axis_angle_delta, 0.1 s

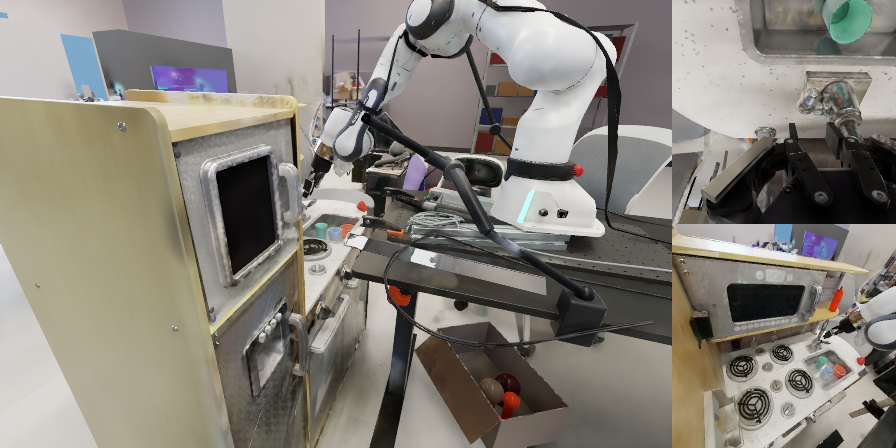R 689 -193 102, 42 3 -90, -8 100 0, 36. Camera 148 819 469, 35 -85 -40, -92 -39 0

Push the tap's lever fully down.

position: 0.1 0.1 0.2; rotation: -0.16 0.97 0.18 2.6; gripper: 0.0
